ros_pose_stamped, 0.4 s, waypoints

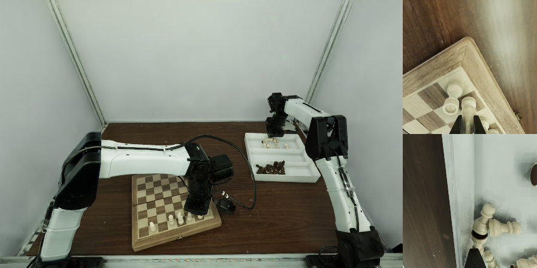R 565 -344 37, 29 -3 -96, -95 6 -29, 0. L 150 12 64, -2 -4 -100, -97 26 1, 12. Camera -177 6 656, 78 0 -63, -1 -100 -1
right_pose: {position: {x: 0.5651, y: -0.3438, z: 0.0375}, orientation: {x: -0.678, y: 0.720, z: -0.112, w: 0.099}}
right_gripper: {position: 0.0000}
left_pose: {position: {x: 0.1504, y: 0.0118, z: 0.0636}, orientation: {x: 0.610, y: -0.792, z: 0.008, w: 0.019}}
left_gripper: {position: 0.0115}

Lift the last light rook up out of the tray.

right_pose: {position: {x: 0.5648, y: -0.3439, z: 0.0374}, orientation: {x: -0.678, y: 0.719, z: -0.111, w: 0.098}}
left_pose: {position: {x: 0.1500, y: 0.0144, z: 0.0656}, orientation: {x: 0.610, y: -0.792, z: 0.003, w: 0.016}}
left_gripper: {position: 0.0034}
